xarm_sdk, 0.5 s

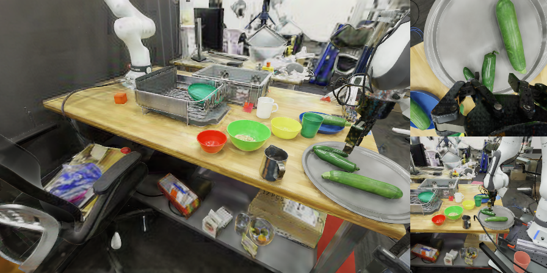R 418 -115 91, 0 0 -100, -21 98 0, 59. Camera 186 519 444, 74 -39 -55, -45 -89 2
arm.set_servo_cartesian([418.4, -115.0, 91.5, 179.8, 0.0, -167.9])
arm.set_gripper_position(601)

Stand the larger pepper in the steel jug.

arm.set_servo_cartesian([415.2, -118.3, 31.7, 180.1, -0.4, -169.9])
arm.set_gripper_position(595)
